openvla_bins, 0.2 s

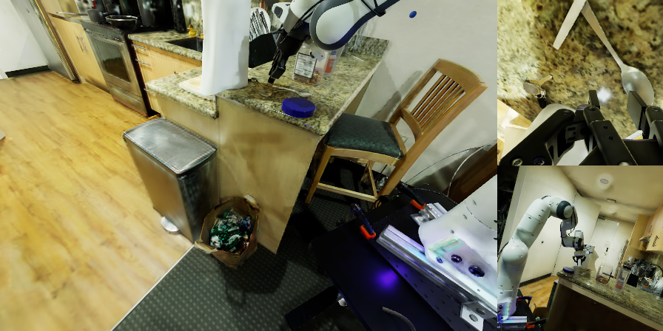R 84 -323 721, -32 40 86, -12 88 -46, 34. Camera 310, 7 -74 -67

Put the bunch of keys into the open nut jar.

122 114 145 110 107 125 99
